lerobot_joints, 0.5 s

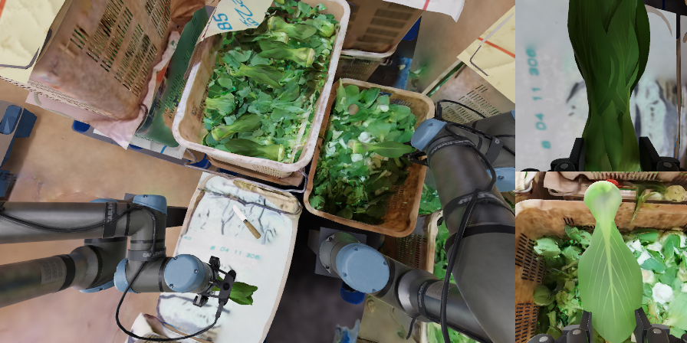R joints -107 -97 -124 -56 111 -106, 386 -542 739, 1 40 -92, 100 -5 -1, 37. L joints -169 -81 -139 -53 71 17, -157 31 745, -35 -3 -94, -93 11 34, 49. Camera 102 -144 1543, 16 11 -98, 17 -98 -9
{"right_j1.pos": -107.1, "right_j2.pos": -96.5, "right_j3.pos": -124.3, "right_j4.pos": -55.9, "right_j5.pos": 110.8, "right_j6.pos": -105.9, "right_grip.pos": 42, "left_j1.pos": -169.1, "left_j2.pos": -81.0, "left_j3.pos": -139.2, "left_j4.pos": -53.4, "left_j5.pos": 71.2, "left_j6.pos": 17.4, "left_grip.pos": 56}

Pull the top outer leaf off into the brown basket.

{"right_j1.pos": -103.9, "right_j2.pos": -109.4, "right_j3.pos": -132.6, "right_j4.pos": -30.7, "right_j5.pos": 100.6, "right_j6.pos": -97.9, "right_grip.pos": 1, "left_j1.pos": -185.5, "left_j2.pos": -105.4, "left_j3.pos": -142.2, "left_j4.pos": -20.6, "left_j5.pos": 71.0, "left_j6.pos": 1.0, "left_grip.pos": 10}
